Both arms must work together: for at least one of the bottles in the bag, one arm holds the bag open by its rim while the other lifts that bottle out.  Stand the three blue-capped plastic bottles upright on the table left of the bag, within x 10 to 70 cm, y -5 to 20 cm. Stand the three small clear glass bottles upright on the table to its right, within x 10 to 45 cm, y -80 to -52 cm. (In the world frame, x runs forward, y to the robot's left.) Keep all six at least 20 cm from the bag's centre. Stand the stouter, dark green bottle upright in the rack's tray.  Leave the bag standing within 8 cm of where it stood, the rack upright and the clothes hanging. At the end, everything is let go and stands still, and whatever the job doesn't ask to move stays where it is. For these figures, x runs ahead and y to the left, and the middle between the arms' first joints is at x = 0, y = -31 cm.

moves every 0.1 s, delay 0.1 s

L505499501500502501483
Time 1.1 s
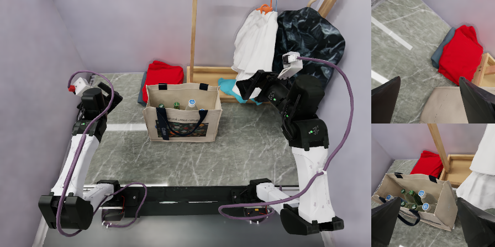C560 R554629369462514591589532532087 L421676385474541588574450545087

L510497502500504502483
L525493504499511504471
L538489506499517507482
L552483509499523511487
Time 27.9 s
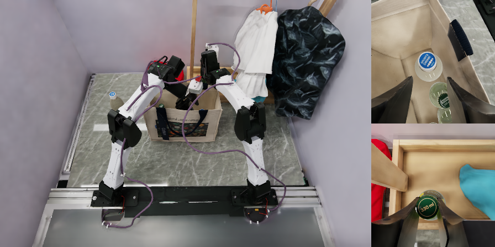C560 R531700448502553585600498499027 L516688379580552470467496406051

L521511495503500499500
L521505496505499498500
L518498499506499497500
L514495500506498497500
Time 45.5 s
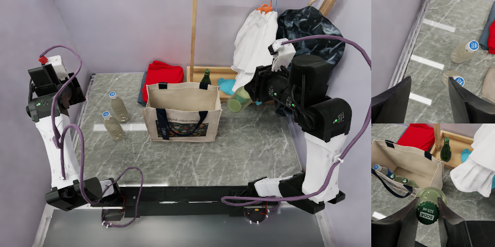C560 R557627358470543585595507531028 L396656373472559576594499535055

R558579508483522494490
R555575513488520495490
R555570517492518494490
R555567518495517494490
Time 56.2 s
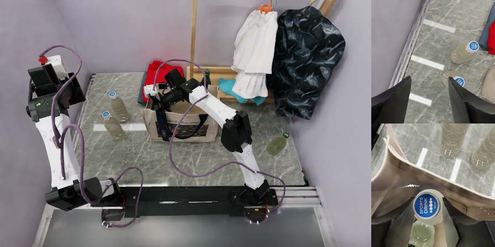C560 R464696376416545470467500594042 L396656374472558576594499535055

R498501499
R498501499499501499460
R499501498499501499460
R499501499499501499460
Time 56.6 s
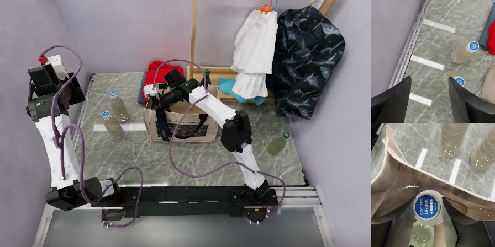C560 R464696376416545471467500594040 L396656374472558576594499535055

R499501499499501499461
R500501499500500499461
R499497498
R498492497500501499490
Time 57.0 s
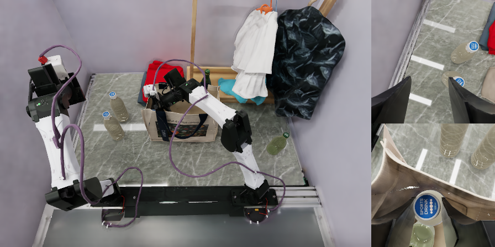C560 R464696376416545471468501595039 L396656374472558576594499535055

R499485498500502499490
R501477499501503500490
R501478500
R502479501
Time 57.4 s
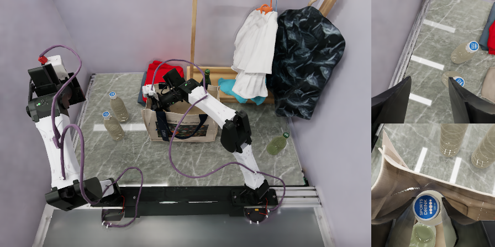C560 R463696375416547472470502595039 L396656374472558576594499535055

R502479501
R502479501502500502490
R502480501502500502490
R502480501502500503490
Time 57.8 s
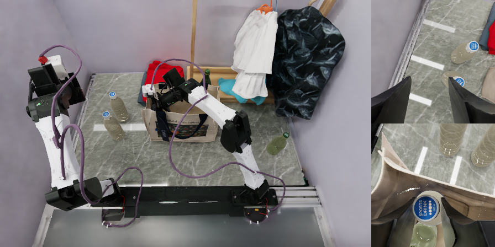C560 R464695375416548473471503596035 L396656374472558576594499535055

R500483501502500503466
R500486500501499504469
R500486500501499504469
R499486500501499504469
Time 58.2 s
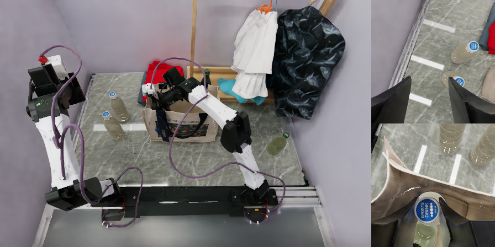C560 R464695376417549474471503596032 L396656374472558576594499535055

R499486500502499504490
R499486500501499504490
R499488500501499504490
R499489500501499504490
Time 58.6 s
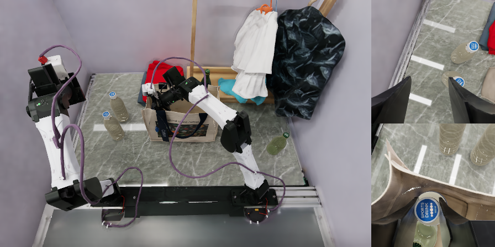C560 R464694375417549474472503596032 L396656374472558576594499535055

R499490500501499504490
R498491499501499504490
R498491499501498504490
R498491498501498503490
R499492499501499503490
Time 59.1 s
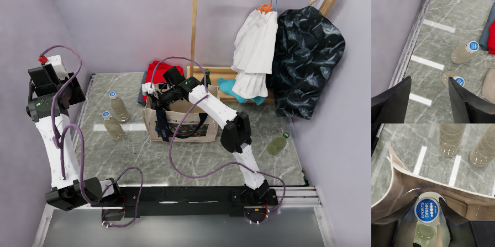C560 R464693375416548473471502596032 L396656374472558576594499535055

R499493498
R500494499
R500495499
R501497500
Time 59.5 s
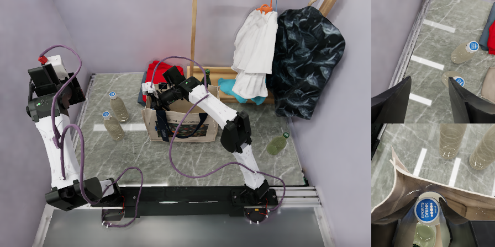C560 R463692375416546473470502595032 L396656374472558576594499535055

R501498499
hold
hold
R500504501
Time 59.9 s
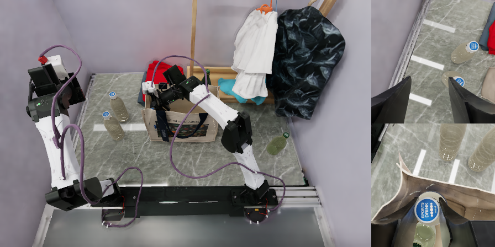C560 R463690375415545473470500595032 L396656374472558576594499535055

R500507501
R500507501
R500507501
R500507502
R500507502
R502500503500501499490
R504494505501502499490
R510476511503505501490
R516458516505508503490
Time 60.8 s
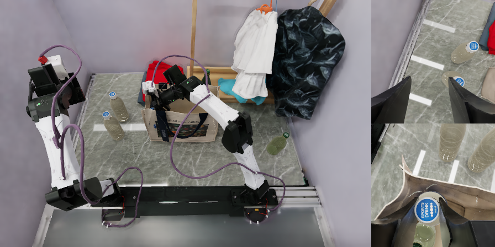C560 R463690375415545473470500595032 L396656374472558576594499535055

R526434524508513505490
R534414530513517507490
R538399526514521508490
R540393519515524508490
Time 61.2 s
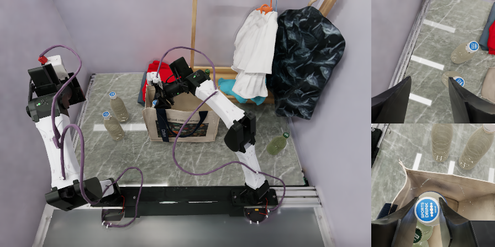C560 R470674381410541484480496598031 L396656374472558576594499535055

R538396508511526508490
R535404501508528507490
R533411497506529508490
R531416496505531509490
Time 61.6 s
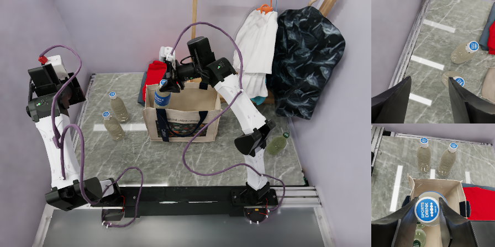C560 R480644379405532504500488599031 L396656374472558576594499535055

R528420493506531511490
R525420490507531514490
R516430481506528514490
R510436474504525514490
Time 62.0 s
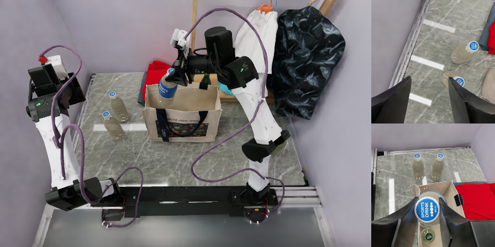C560 R487624371406525523521489597031 L396656374472558576594499535055

R496456469500521510490
R485477468495519506490
R468504476492517500490
R457523484491516496490
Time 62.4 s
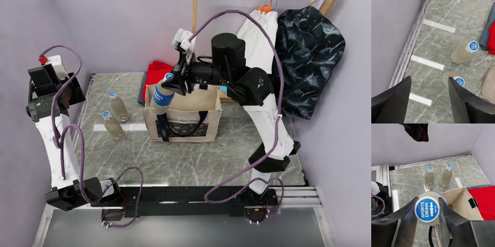C560 R482616349406523524524498597031 L396656374472558576594499535055

R448538500494516493490
R438550514496516492490
R430562528499516491490
R423568534501515492490
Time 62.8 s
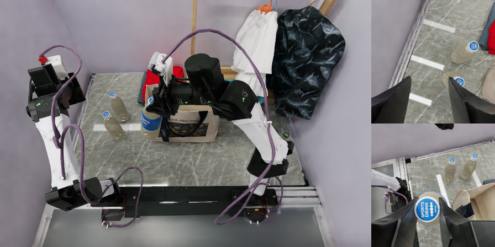C560 R471628340408535520524505597031 L396656374472558576594499535055

R422565534504514495490
R424558531507513499490
R426548527509512504490
R426543525510511507490
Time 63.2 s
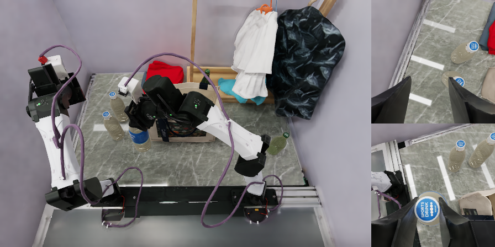C560 R452653342415549520526506596031 L396656374472558576594499535055

R427542524510510509490
R427543524510510510490
R433543524510510510490
R438541524510511510490
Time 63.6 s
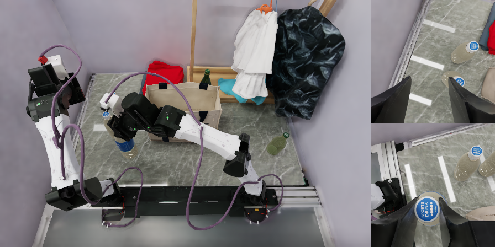C560 R435670341414548518523505597031 L396656374472558576594499535055

R448537523509511510490
R456533523509511510490
R467531522508510507490
R475532521508510505490
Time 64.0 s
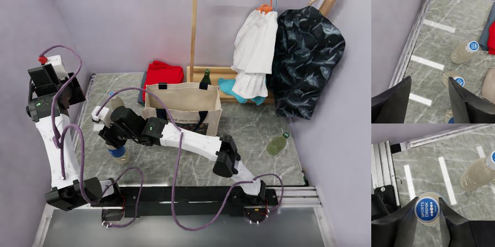C560 R425685341414548518523505597031 L396656374472558576594499535055

R482530519507509502490
R487531516506508500490
R488521516507508501490
R488512517507509503490
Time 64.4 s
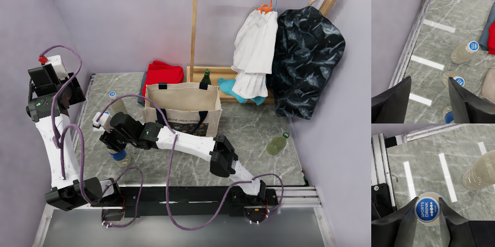C560 R425695341416552517523505597031 L396656374472558576594499535055

R487505517508509504490
R487503517508509504490
R487503517508509504490
R487503517508509504490
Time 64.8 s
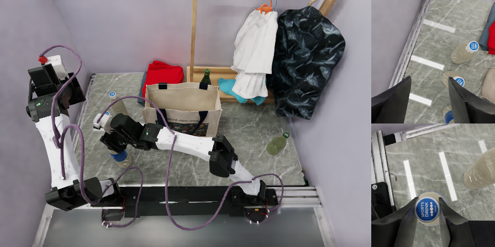C560 R424695341416551517523505597031 L396656374472558576594499535055

R489502517508508504490
R492502517507508502490
R497503516505507501490
R500503514504506499490
